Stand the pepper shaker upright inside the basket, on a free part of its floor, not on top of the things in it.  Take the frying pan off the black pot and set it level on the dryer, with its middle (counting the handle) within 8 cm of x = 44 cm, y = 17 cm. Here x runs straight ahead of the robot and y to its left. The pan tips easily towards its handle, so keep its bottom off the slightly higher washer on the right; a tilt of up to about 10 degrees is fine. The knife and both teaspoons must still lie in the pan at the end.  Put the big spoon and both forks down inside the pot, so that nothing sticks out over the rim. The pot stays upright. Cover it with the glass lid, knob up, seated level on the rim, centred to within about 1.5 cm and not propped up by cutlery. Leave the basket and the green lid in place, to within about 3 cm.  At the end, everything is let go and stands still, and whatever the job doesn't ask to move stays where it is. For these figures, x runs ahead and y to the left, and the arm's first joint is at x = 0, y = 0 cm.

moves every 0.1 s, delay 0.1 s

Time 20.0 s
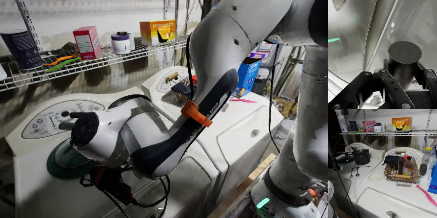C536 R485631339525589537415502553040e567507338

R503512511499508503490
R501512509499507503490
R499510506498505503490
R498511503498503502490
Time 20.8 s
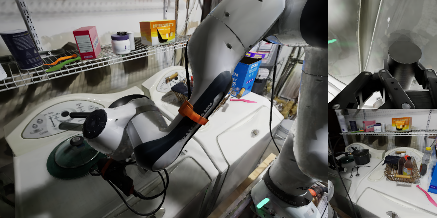C536 R487635345527589535420501560040e566507339

R496513496498502502490
R496511496498502502490
R495508496498502502490
R495507496
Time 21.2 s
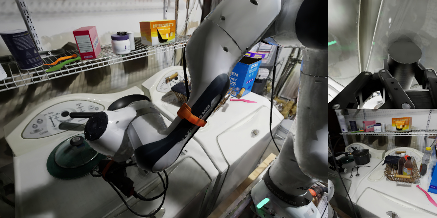C536 R487638346528590535421501561040e565508339

R495506496
R495505496
R496505496
R497503497
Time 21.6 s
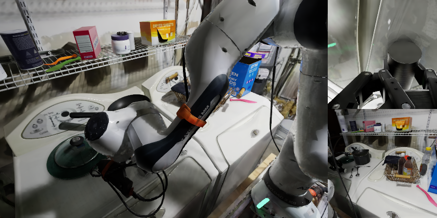C536 R487638345527590534421500562040e565508339

R499502498
hold
hold
R499499500500500500516
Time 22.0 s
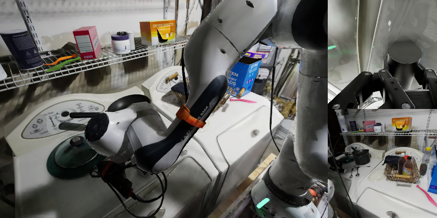C536 R486639345527591533422500562040e565509340

R499499500500500500516
R499499500500500500516
R499499500500500500510
hold
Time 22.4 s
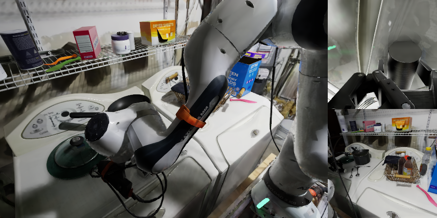C536 R486639344527591533422500562055e565509340

hold
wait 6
R501500501496500503500
R501499501492500506500
R503498503487499510500
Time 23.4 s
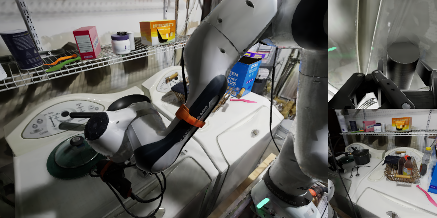C536 R485639344525592531422500563055e565508340

R508496507484498513500
R512494509483498515500
R515493508483498516500
R516493507483498516500
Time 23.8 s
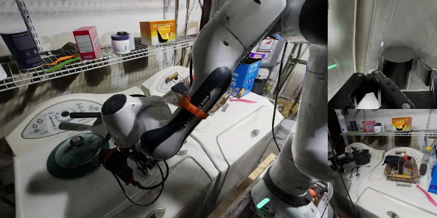C536 R483640344513598513423502564055e570506340

R517494506484497516500
R516495505484497517500
R516496506484497517500
R516497506485498516500
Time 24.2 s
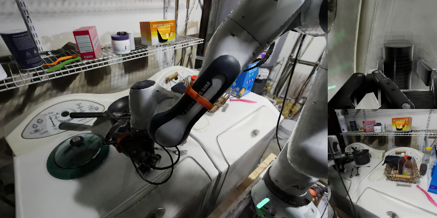C536 R484639345496599490423503564055e578502339

R516497507485498516500
R515498507486498516500
R513499506485498516500
R512500506485498516500
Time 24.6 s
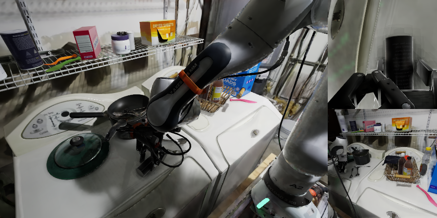C536 R485638346478593470423502564055e581501338

R512500504484497515500
R512500502483497515500
R510501501482497515500
R509503501480498515500
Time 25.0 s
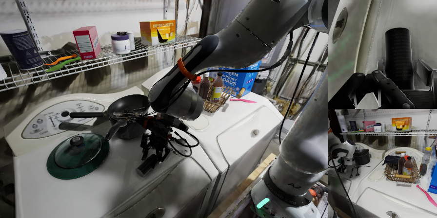C536 R487638348463582455423500563055e582501340

R508504501480498516500
R506504501481498515500
R504503501483499513500
R501502500488499509500
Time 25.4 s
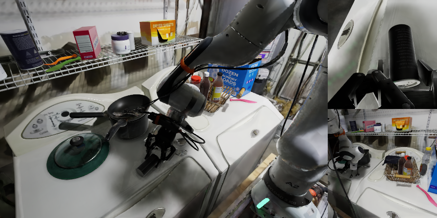C536 R489638349453566441422500563055e582503348

R499501499493499506500
R499500497496498503500
R499498496498498502500
R501498497
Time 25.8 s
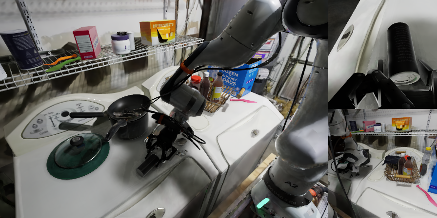C536 R489639349449559437422500563055e581505354

R502498497
R502499498
R502500499
R502500499
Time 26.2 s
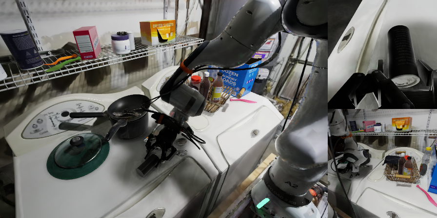C536 R489638349449558436422500562055e581505354

R502501499
R502501499
R502501499
R502501499
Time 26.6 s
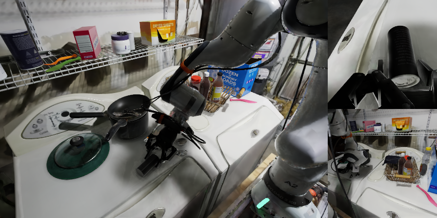C536 R489638349449557436422500562055e581505354

R502501500
R502501500
hold
hold
hold
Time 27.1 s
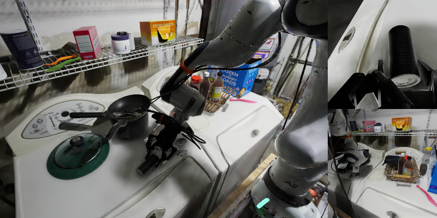C536 R489638349449557436421500562055e581505355

hold
R501500500500501499460
R501500500500501499460
R501500500500501499460
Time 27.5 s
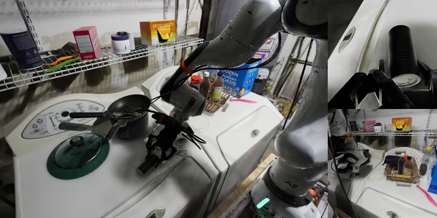C536 R489639349450557436421500562047e581505355

R501500500500501499460
R500500500500501499460
R500500500500501499460
R500500500500501499460
